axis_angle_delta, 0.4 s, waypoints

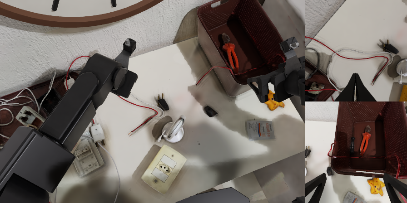R 520 -219 184, 65 22 -72, 27 -96 -5, 98. L 593 152 123, 22 -17 -96, -61 -79 0, 2. Base. Camera 237 135 834, 38 -7 -92, -19 -98 0

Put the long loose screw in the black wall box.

right position: -4.4 -2.5 -3.4; rotation: 0.15 -0.90 -0.41 10.9; gripper: 9.9
left position: 1.2 9.4 0.5; rotation: -0.06 -0.03 1.00 27.1; gripper: 0.0
base: 0.0 0.0 0.0
